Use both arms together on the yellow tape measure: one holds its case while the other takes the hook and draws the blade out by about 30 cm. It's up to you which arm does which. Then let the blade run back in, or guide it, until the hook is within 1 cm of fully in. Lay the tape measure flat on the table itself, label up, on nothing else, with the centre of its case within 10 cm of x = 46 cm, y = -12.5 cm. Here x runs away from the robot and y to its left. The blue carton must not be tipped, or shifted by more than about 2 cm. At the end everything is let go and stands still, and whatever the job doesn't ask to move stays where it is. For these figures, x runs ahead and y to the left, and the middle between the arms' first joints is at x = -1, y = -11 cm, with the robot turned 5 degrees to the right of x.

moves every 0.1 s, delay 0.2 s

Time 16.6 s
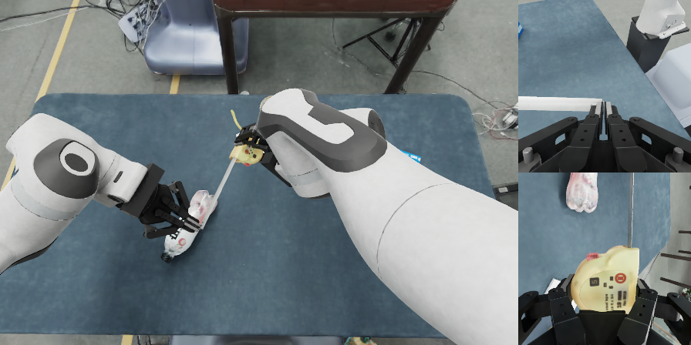C566 R493668337435571526434430526060e552558228 L465662284566570473463500407003e432550202

L484503468
L484503469
L485503470
L490502481
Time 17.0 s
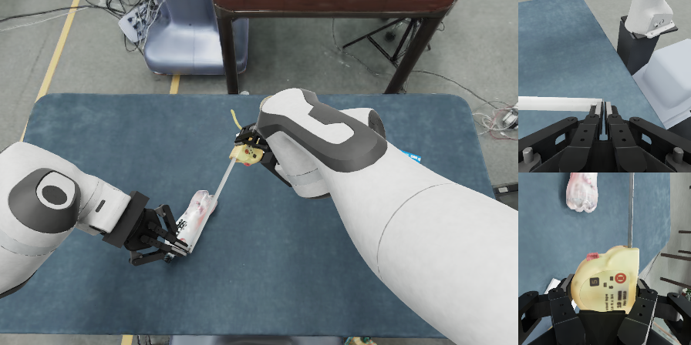C566 R493668337435571526434430526060e552558228 L461663273566570473462500407003e431550193

L492502486
L493502487
L491502484
L492502486
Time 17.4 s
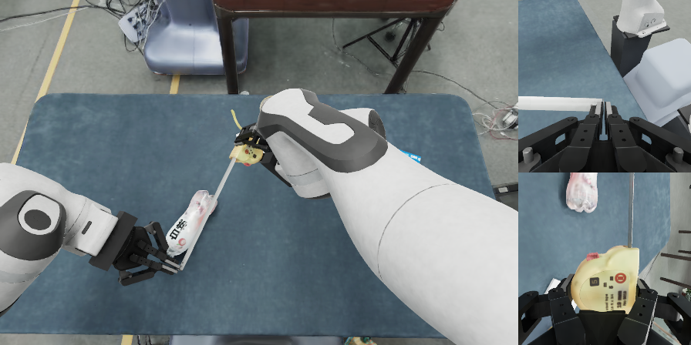C566 R493668337435571526434430527060e552558228 L458663266566570473462500407003e431550185

L494502490
L495502492
L495501492
L494501491
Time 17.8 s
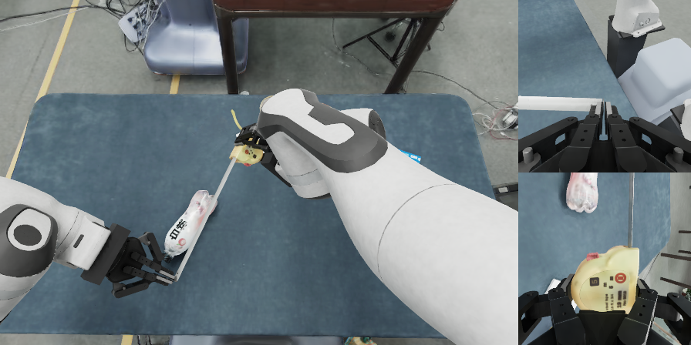C566 R493668337435571526434430526060e552558228 L456663262566570473462500407003e431551181

L494501492
L495501493
L497501496
L498501498
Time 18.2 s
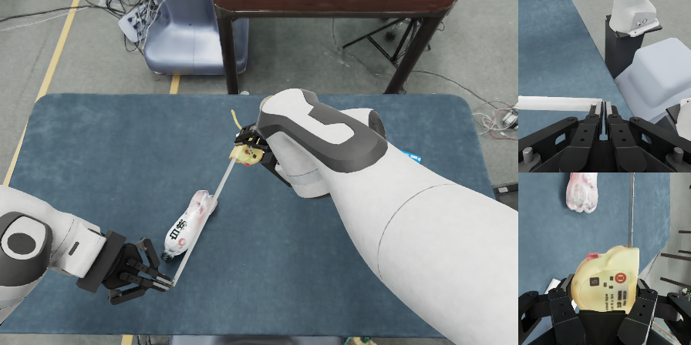C566 R493668337435571526434430527060e552558228 L455663259566570473463500407003e431552178

L498501499
L498501499
L498501499
L498501499
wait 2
